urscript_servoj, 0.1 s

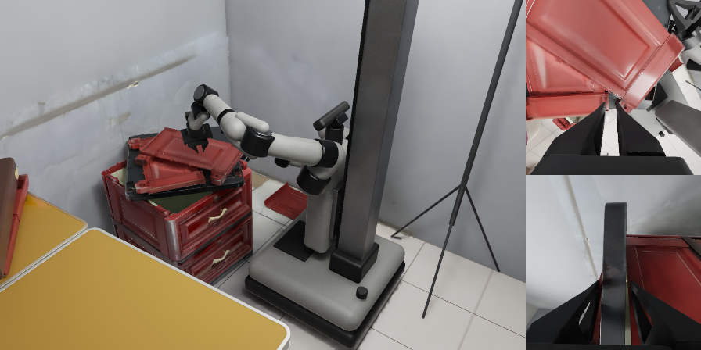R joints 2 40 -32 -144 104 -29 18, 485 -66 488, 96 29 6, 6 1 -100, 47. L joints -113 55 -82 -87 72 73 -49, 411 201 615, 16 -27 -95, -62 -78 12, 17. Camera -600 1236 1483, 48 -67 -56, -82 -58 0
servoj([0.0309, 0.7064, -0.5667, -2.5111, 1.8106, -0.5091, 0.3077]) # right
rq_move(122) # right
servoj([-1.9775, 0.9575, -1.4303, -1.5258, 1.2580, 1.2706, -0.8532]) # left
rq_move(208) # left

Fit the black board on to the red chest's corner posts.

servoj([-0.0169, 0.7596, -0.6216, -2.5057, 1.8493, -0.5680, 0.2549]) # right
rq_move(118) # right
servoj([-1.8925, 0.9979, -1.4104, -1.4019, 1.1072, 1.1053, -0.9400]) # left
rq_move(204) # left
